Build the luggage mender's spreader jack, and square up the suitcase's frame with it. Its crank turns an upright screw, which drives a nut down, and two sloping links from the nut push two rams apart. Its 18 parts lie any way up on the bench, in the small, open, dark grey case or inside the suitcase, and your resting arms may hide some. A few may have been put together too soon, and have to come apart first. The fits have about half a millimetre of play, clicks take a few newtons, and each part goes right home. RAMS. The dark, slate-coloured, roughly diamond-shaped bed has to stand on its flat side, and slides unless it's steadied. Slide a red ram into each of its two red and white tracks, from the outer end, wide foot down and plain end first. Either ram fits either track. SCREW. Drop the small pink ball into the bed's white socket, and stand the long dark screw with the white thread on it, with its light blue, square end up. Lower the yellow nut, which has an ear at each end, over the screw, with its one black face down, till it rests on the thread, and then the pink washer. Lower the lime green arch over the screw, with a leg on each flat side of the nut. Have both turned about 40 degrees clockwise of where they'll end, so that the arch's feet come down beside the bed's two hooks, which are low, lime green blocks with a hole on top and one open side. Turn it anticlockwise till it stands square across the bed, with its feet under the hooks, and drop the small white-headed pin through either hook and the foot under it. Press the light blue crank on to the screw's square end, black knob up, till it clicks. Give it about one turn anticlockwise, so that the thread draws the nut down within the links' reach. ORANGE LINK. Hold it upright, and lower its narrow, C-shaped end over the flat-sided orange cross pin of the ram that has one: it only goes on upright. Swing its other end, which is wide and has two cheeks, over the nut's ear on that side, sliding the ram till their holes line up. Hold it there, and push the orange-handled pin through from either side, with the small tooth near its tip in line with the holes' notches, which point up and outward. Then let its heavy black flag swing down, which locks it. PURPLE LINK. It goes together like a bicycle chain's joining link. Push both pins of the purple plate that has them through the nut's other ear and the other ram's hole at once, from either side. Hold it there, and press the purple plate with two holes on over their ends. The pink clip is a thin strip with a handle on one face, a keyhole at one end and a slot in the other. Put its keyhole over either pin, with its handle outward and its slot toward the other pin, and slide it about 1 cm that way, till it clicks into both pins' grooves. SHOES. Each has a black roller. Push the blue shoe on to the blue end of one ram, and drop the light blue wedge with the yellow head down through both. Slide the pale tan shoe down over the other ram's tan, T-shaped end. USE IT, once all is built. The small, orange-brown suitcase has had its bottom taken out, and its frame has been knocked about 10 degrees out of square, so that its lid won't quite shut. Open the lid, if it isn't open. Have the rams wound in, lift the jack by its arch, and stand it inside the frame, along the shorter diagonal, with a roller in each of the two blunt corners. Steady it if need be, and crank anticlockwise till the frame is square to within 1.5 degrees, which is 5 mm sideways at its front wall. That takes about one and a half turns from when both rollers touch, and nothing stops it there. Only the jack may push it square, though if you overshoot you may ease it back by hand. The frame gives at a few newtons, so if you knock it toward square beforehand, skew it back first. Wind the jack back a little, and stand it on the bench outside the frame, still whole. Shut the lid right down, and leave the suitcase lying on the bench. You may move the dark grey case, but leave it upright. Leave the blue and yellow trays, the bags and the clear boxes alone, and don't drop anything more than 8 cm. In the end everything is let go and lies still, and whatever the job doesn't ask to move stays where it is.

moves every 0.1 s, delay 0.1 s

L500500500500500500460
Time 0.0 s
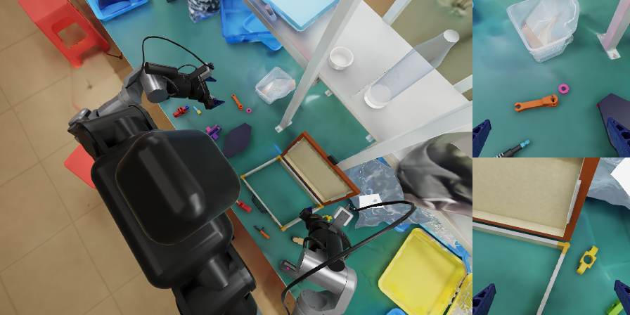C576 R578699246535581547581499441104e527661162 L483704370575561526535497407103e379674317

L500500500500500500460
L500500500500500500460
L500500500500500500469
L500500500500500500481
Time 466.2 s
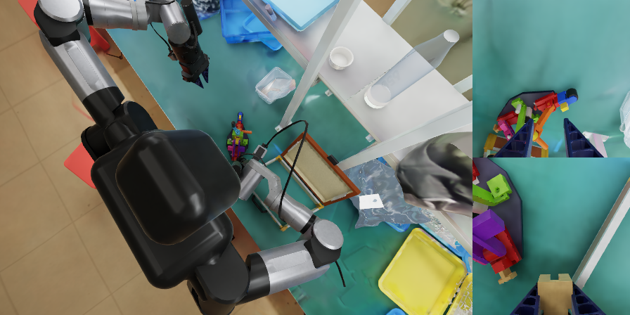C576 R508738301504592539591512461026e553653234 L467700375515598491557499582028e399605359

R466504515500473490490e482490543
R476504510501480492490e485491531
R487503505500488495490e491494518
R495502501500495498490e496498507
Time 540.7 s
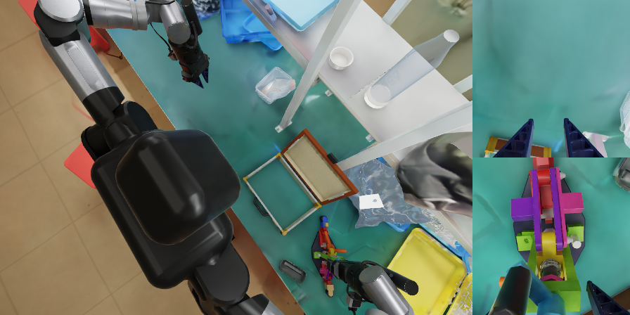C576 R595727204501600500400501505057e550616173 L467700375515598491557499582029e399605359

R501487501
R500484501
R500485501
R501488501
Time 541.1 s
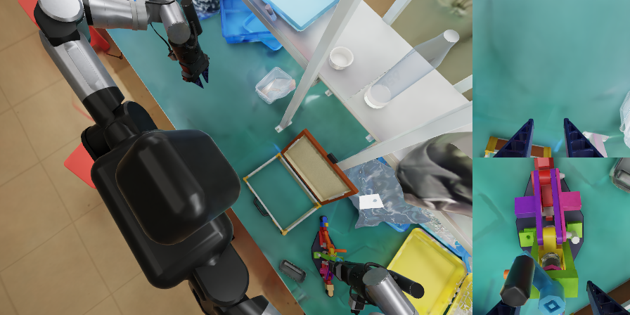C576 R595722203501600500400501505057e548614172 L467700375515598491557499582029e399605359

R501487502
R500485502
R501484501
R501485501
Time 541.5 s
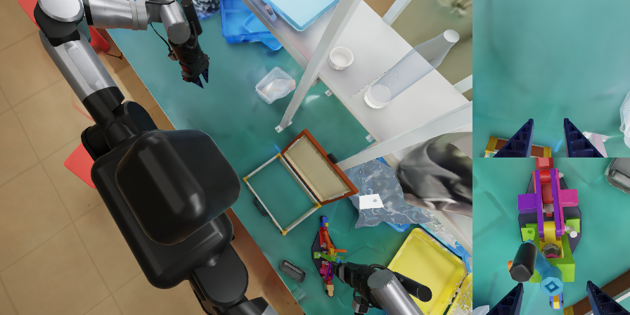C576 R595716203501600500400501505057e547612171 L467700375515598491557499582029e399605359

R500487501
R500487504500500500473
R499487505500500500473
R500486506501499499484
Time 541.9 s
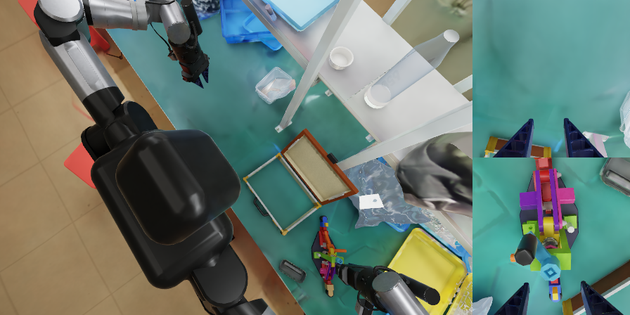C576 R595711204501600500400501505033e546610169 L467700375515598491557499582029e399605359

R499485505
R499487505501500499500
R498490509501500498500
R497492511501500497500
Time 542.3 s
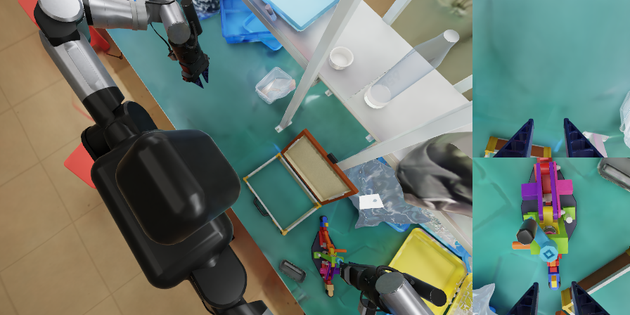C576 R595706206502600501400502505031e544608168 L467700375515598491557499582029e399605359

R496491514502500498500
R497491514502500498500
R497492514502500497500
R496492513502500497500
